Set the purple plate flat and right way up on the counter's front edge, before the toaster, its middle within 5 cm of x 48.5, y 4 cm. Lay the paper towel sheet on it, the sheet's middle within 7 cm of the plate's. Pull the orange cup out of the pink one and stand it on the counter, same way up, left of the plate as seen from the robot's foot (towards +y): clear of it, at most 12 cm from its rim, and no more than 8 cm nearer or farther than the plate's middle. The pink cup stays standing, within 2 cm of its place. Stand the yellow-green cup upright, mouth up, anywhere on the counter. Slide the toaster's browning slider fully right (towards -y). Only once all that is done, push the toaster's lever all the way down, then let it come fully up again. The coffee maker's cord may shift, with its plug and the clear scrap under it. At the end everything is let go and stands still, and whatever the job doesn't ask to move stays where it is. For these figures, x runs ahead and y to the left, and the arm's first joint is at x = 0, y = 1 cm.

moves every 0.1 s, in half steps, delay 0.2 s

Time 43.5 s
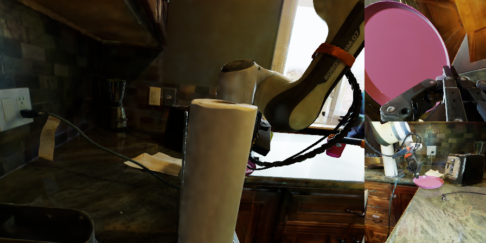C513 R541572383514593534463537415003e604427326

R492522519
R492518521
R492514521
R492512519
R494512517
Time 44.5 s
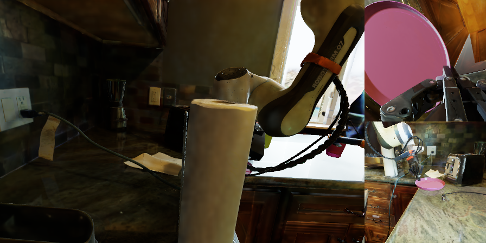C513 R540575386516593535463538415003e599429328

R501500494
R501500494
R503500495
R503500496
R503500496
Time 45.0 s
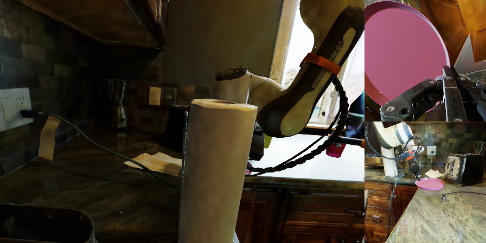C513 R539575385516593535463538415003e598429328

R505500497
R505500497
R505500497
R505500497
R505500497
R505500497
R505500497
R505500497
R503500496
R503500496
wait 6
R500498500500498500514
R500498500500498500512
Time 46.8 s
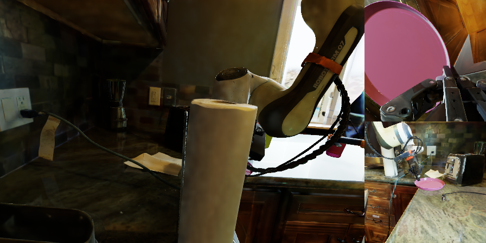C513 R540576385516593534463538415003e599428327

R498496500500498500511
R495494503
R488470498
R486450491
R476428489501510504500
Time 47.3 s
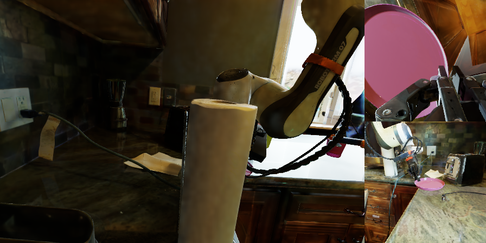C513 R540576384516593534463537415015e600428327

R474410488499522504500
R472420498497536505500
R465434511496544507500
R461452518494548507500
R459464522494552507500
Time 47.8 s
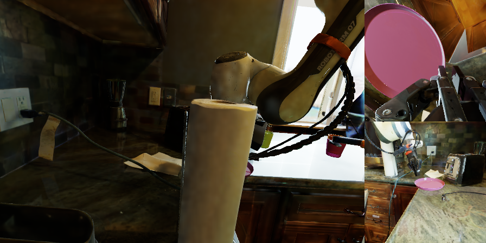C513 R536565383514594531450534420015e605426325

R454470523494554507500
R451474527494554507500
R451480529494554507500
R451482531492554507500
R451484531492556507500
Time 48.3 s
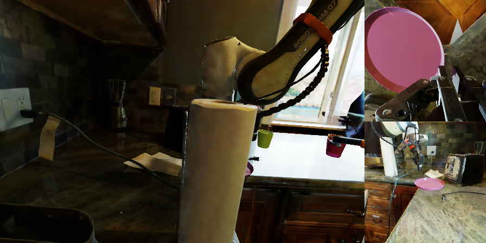C513 R530559386514596523424526440015e605426325

R451482531493556505500
R449482528493554505500
R448482526492554507500
R448482526491554506500
R448482526491554506500
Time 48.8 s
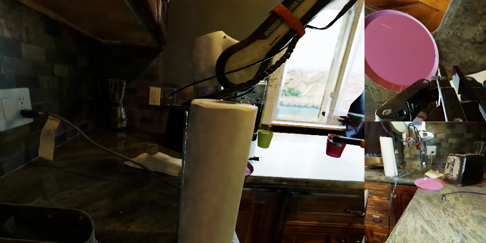C513 R523555391512598516407517468015e601428327

R448480526491554506500
R448482526490554508500
R448482524490554508500
R448482524490554508500
R458488516491538504500
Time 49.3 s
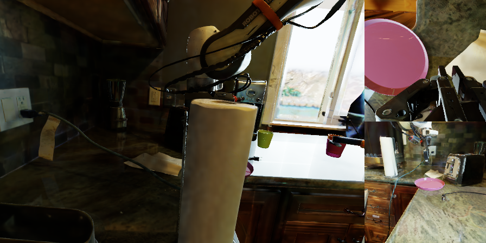C513 R516551395508599508400508501015e598429329

R459490512491534502500
R461490510491534502500
R461490510491532502500
R468494508492524500500
R470494506492520500500
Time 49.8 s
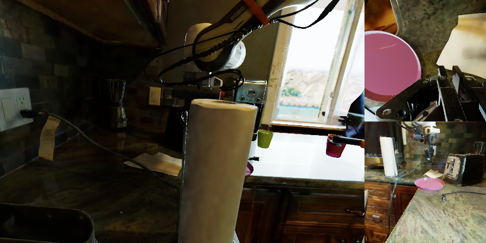C513 R511548399503600505403502524015e595430330

R471496504492520500500
R469494504491522502500
R467494503491522502500
R469494504491522502500
R473496502492516500500
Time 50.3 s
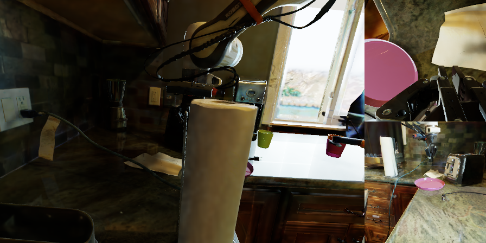C513 R509547400500600504407499536015e594431331

R478498499492510498500
R480500498493504496500
R480502496493502496500
R481502494493502496500
R481502494493502496500
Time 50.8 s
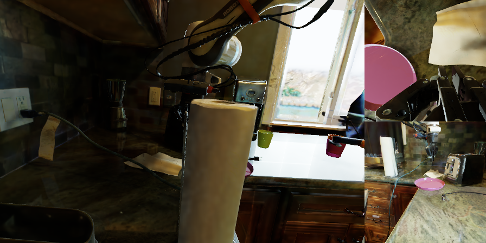C513 R508546401499600503409498542015e593431331

R482502496495500497500
R486500499
R490500498
R495500497
hold
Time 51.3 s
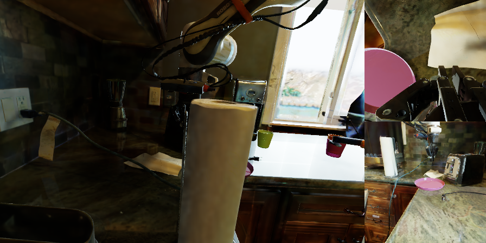C513 R505546401501600500410501543015e591432332

R504498499
R506498499
R504498499
R504498499
R503498496
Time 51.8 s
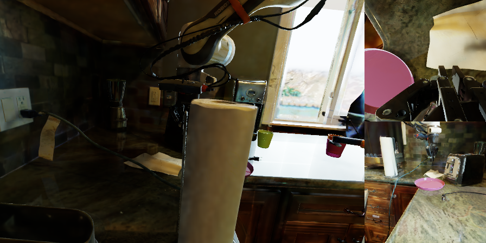C513 R505546401501600500410501543015e590433332

R503498496
R503498496
R503498496
R503498496
R503498496
R503498496
R503498496
R503498496
R503500496
R503500496
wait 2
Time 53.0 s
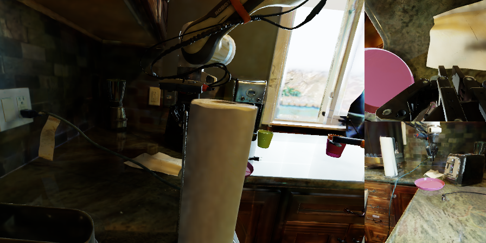C513 R505546401501600500409501542015e591433332

hold
hold
hold
R504526501500500500538
R509550498500500500538
R513578499502500500536
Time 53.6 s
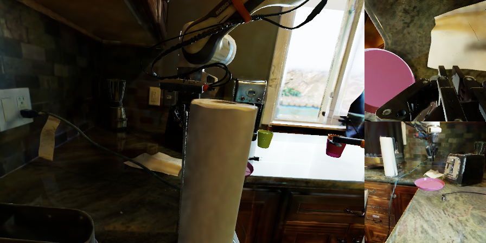C513 R506546400501600499409501542017e591433332

R512596502502500502527
R507604506504500503518
R505604507504500503510
R500596510
R498582512
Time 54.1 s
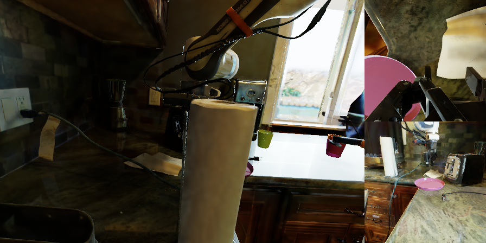C513 R510560398502600499410502543053e588434333

R493566513
R490554516
R488546516
R488542516
R488538516
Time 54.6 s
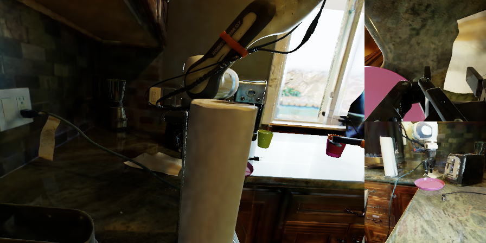C513 R511571397502600499410502543053e584437334

R490536516
R490536516
R489536514
R489534514
R489528514
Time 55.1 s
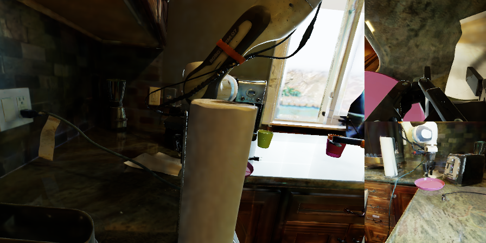C513 R511575398502600499410502543053e582439335

R489524514
R489518514
R489516514
R491514514
R491514514
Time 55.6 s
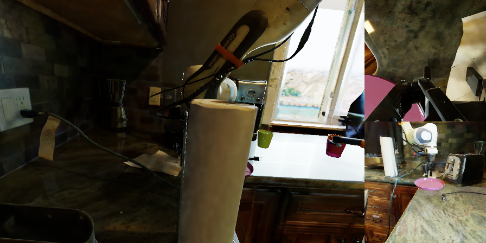C513 R511577397502600499410502543053e581440336

R491514512
R494512511
R494508507
R494508507
R495508505500500498460
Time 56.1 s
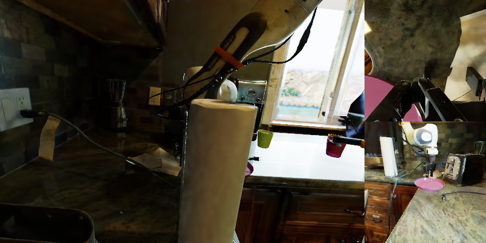C513 R510578399500600500410500543053e580440337

R497508505500500498460
R499508504500500498460
R506510499498500498460
R513512497497500495468
R516514493497500495477
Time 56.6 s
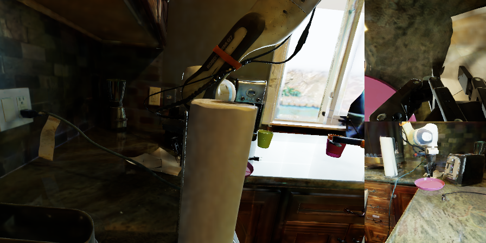C513 R508577400498600501409498542023e580441337

R514514491497500495486
R512514490497500495492
R512512490497500495492
R512512490497500495492
R512512490497500495492
